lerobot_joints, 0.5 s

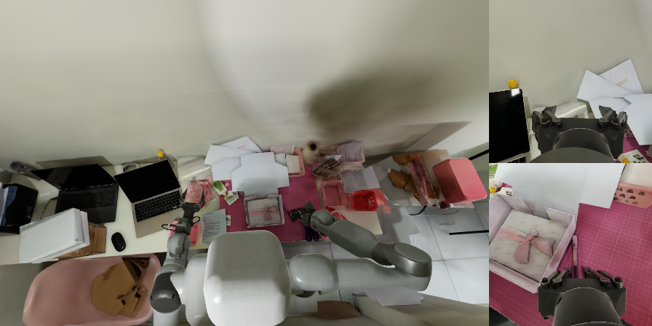R joints 1 -4 -82 122 79 -22 8, 292 -307 46, 33 27 -91, 42 -90 -12, 21. L joints 98 -74 -34 -129 -12 16 3, 413 209 212, 95 -17 -25, -17 -98 1, 89. Camera 69 -42 1364, 38 -2 -92, -8 -100 -1
{"right_j1.pos": 0.5, "right_j2.pos": -4.1, "right_j3.pos": -82.0, "right_j4.pos": 121.5, "right_j5.pos": 78.6, "right_j6.pos": -21.6, "right_j7.pos": 7.6, "right_grip.pos": 24, "left_j1.pos": 98.5, "left_j2.pos": -73.5, "left_j3.pos": -34.3, "left_j4.pos": -129.5, "left_j5.pos": -12.3, "left_j6.pos": 16.4, "left_j7.pos": 2.7, "left_grip.pos": 100}

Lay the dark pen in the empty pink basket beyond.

{"right_j1.pos": 0.3, "right_j2.pos": -2.2, "right_j3.pos": -82.5, "right_j4.pos": 120.3, "right_j5.pos": 79.0, "right_j6.pos": -20.7, "right_j7.pos": 8.2, "right_grip.pos": 25, "left_j1.pos": 98.5, "left_j2.pos": -73.5, "left_j3.pos": -34.3, "left_j4.pos": -129.5, "left_j5.pos": -12.3, "left_j6.pos": 16.4, "left_j7.pos": 2.7, "left_grip.pos": 100}
